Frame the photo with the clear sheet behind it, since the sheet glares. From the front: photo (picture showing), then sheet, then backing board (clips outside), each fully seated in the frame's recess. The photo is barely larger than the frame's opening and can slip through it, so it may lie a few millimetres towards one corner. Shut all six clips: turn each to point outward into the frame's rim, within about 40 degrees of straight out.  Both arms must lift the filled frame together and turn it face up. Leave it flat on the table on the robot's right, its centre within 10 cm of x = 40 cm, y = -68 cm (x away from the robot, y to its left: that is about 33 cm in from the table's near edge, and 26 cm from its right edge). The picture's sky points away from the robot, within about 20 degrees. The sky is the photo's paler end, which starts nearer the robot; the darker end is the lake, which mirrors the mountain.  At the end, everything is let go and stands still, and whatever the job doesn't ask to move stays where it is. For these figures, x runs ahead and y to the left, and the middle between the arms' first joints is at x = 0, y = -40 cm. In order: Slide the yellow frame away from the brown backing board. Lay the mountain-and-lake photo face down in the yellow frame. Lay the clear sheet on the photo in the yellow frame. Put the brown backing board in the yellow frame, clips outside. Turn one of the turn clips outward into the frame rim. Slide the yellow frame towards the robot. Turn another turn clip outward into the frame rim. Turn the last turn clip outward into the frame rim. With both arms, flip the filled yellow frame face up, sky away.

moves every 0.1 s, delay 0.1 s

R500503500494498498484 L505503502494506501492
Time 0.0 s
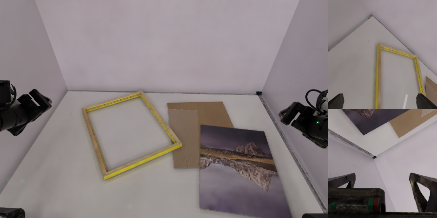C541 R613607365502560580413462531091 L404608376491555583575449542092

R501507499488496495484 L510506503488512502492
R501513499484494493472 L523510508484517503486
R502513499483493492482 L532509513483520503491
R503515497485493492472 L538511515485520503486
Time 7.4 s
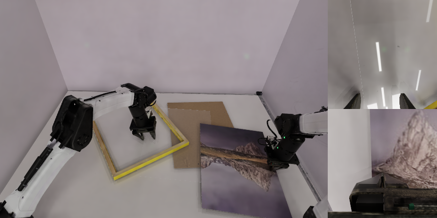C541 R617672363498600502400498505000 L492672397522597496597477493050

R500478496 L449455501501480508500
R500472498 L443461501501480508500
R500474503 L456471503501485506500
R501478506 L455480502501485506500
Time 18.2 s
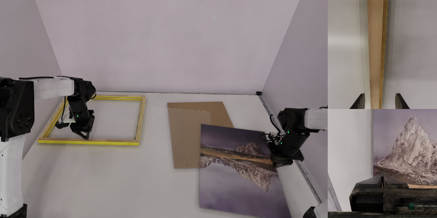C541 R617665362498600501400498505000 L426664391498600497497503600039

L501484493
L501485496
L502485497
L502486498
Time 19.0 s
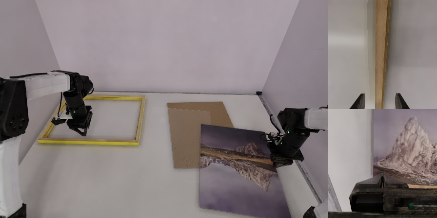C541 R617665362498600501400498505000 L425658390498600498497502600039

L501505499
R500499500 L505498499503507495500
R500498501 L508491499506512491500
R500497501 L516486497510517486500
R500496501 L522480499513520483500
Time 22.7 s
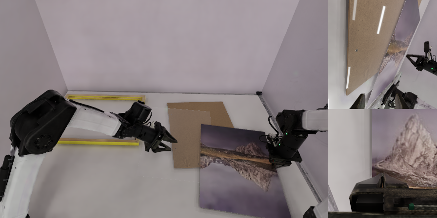C541 R617667362498600500400498506000 L523658376584554501552418523039

R499514500 L536500493515520482500
R499511502 L529498495513516484500
R499507503 L525496495511512486500
R499506503 L524497496510510488500
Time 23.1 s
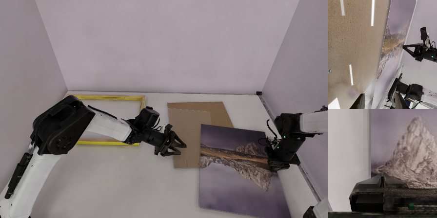C541 R617671361498600499400498506000 L532661375589546493546412510039

R499505502 L521501495508509490500
R499505501 L518502495507508491500
R499505501 L516502496506507492500
R499505501 L515501497506507492500
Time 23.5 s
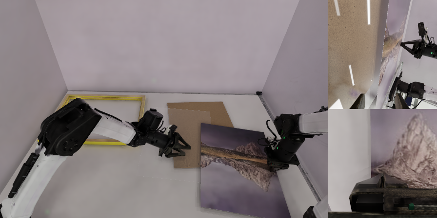C541 R617672362498600500400498506000 L536663374590543491543410506039

R499505500 L516501497506507492500
R499506500 L515501496506507492500
R499506500 L513500496506506492500
R499506500 L510498496506506493500
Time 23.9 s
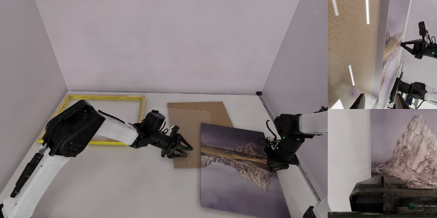C541 R617672362498600500400498506000 L538664374590542490542410504039

R499506500 L509496497505506493500
R499506500 L508496497505505493500
R499506500 L508496497505505493500
R499506500 L507497497505505494500
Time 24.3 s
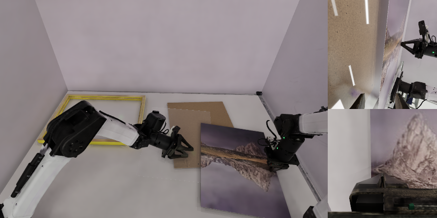C541 R617672362498600500400498506000 L539664374591541490541409503039

R499506500 L506498497504505495500
R499506501 L505497498503504496500
R499506500 L504496499503502497500
R499506500 L502496500
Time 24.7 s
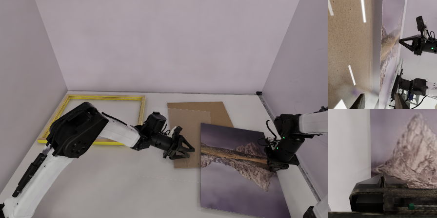C541 R617672362498600500400498506000 L540664373592538488538407499039

R499506500
R499506500
R499506500
R499506500
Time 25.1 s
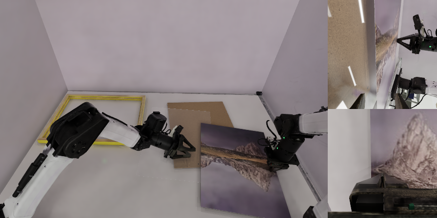C541 R617672362498600500400498506000 L541663373592536488536407497039

R499506500
R499506500 L503502500499499500500
R499506500 L508504499500499499500
R499506500 L511508499
R499506500 L512511499
R498506500 L512512500
R499506501 L512510502498497500500
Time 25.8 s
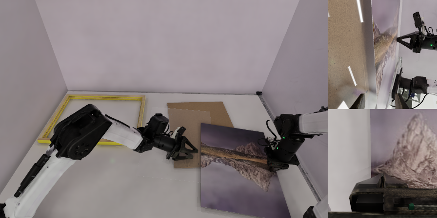C541 R617672362498600500400498506000 L544665372593535486535406495039

R499506500 L514505503499497500500
R499506500 L516503503499497500500
R499506500 L517503502498497501500
R499506500 L518503501498496501500
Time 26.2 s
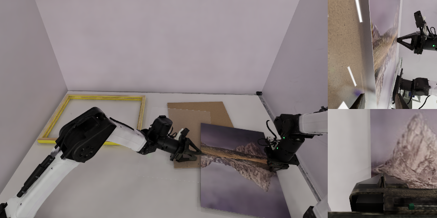C541 R617672362498600500400498506000 L548666371593534486534406494039

R499506500 L517505501497496502500
R499506500 L516508501497496503500
R499506500 L514509502496496503500
R499506500 L513507502497496503500
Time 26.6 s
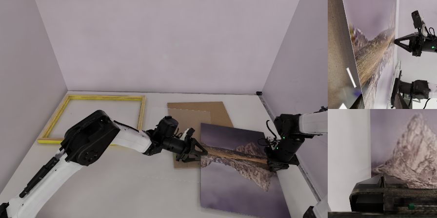C541 R617672362498600500400498506000 L554665371593533486532406493039

R499504500 L508500502496497501492
R499502500 L504494502496497499492
R499500500 L502487503496497496484
R499498500 L502479502497498493488
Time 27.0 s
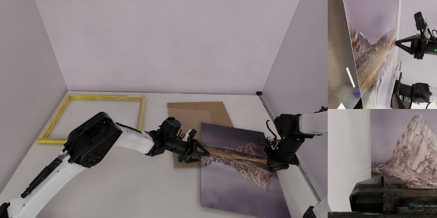C541 R617672362498600500400498506000 L556666371593534487533406496031

R499497500 L502474502498498491481
R498495500 L501471501498499490488
R498495500 L500473501498499491483
R498494500 L499474501498499492489
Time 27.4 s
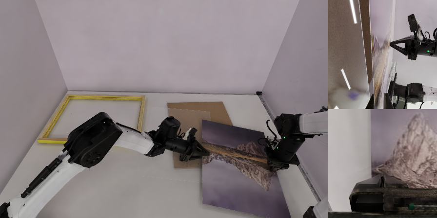C541 R617672362498600501400498506000 L557663371595528488528404498007

R498484501 L499478500498499494500
R498474501 L497487500498499498500
R498459502 L497489500
R498446505 L496490500
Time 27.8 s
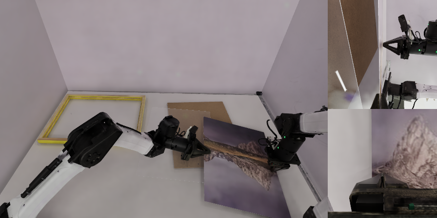C541 R617670361498600499400498506000 L558659371597523487523403498002

R498438506503498501500 L497490500
R498453501 L496490500
R499450496503494503500 L480474499498499497499
R501444493505489504500 L464458499498499495499
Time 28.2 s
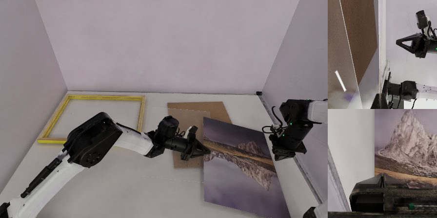C541 R617656364499600502400498506000 L557659370597522487522403498002

R504430496509485505500 L452443501504497493499
R506420499512483506500 L448432509511495489499
R507421496512482506500 L455429514521492488499
R505425492510481505500 L463433512527491488499
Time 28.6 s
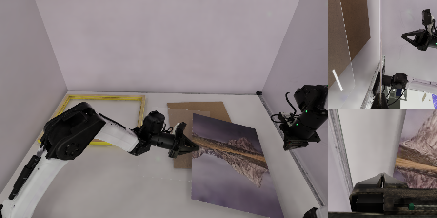C541 R620639365497599510400497495000 L543647368597520490520402499002

R505429490510480504500 L469443510531490491499
R504429490511478504500 L471451511532488493499
R502439490513477502500 L469459515532486495499
R500449490515476501500 L468462519532484497499
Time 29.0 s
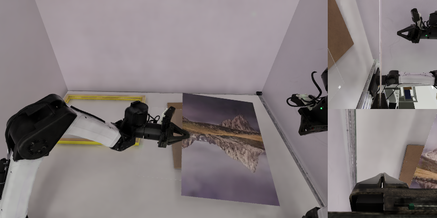C541 R624619366493598519402497480000 L533629367599514499513403477002

R495468490511481501500 L476473519525487498499
R493478493508486502500 L486483517518490498499
R492483498507491502500 L494494515511493499499
R493485500506494502500 L497503513506495500499
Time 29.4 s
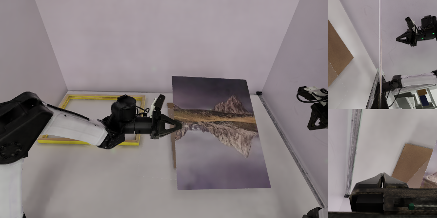C541 R624612364490597524406498466000 L527619369599510509513410459002

R495485500506496502500 L497504512504495500499
R495486500506497502500 L497503512504496500499
R496487500505497502500 L497503511503496500499
R497490499504498501500 L498504508502497500499
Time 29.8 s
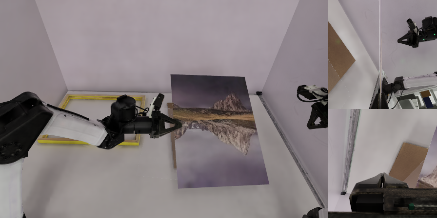C541 R623610364488596526407498463000 L526619371599509512514411456002

R498494500 L500504505
L501505501
L501506500
R501502501 L501506499
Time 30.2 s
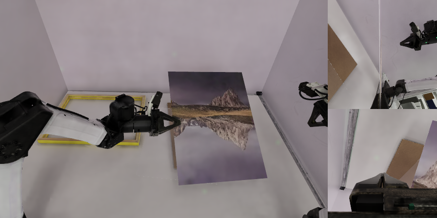C541 R622608364486595529408498461000 L525618373599508515514412455002

R501501501 L501505499
L501503499
R501501501
R501501501
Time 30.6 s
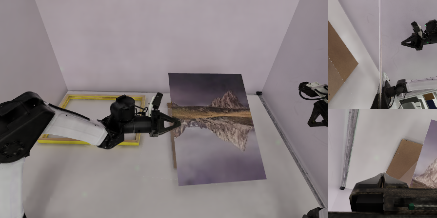C541 R622608364486595529408498461000 L526619373599509515515412455002

hold
hold
hold
hold
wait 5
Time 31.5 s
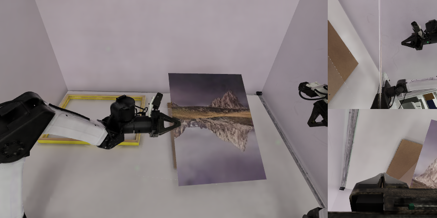C541 R622608364486595528408498461000 L526619373599509515515412455002

hold
L487494499505497501499
L473487499511495501499
L472485498512494501499
L470465503520492499499
L473452506526490499499
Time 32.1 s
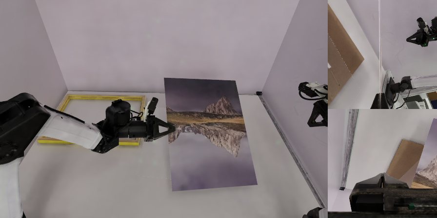C541 R622608364486595528408498461000 L520623371598513517519414454002

L471453505529488501499
L468458506529486503499
L467464507529485506499
L466470509528485507499
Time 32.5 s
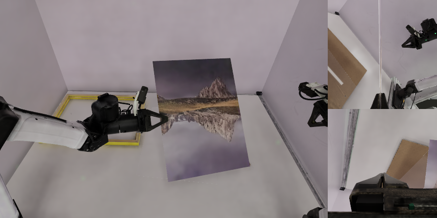C541 R622608364486595528408498461000 L513610371596507528524427436002

L465474510528485509499
L465477510527485510499
L464480509527484511499
L465481508526484512499
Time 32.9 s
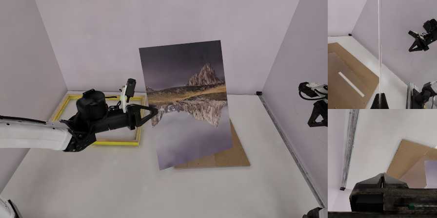C541 R622608364486595528408498461000 L505602373591505540537446424002

L464484508526484513499
L463485510525484513499
L462489510525484514499
L463492510524484515499
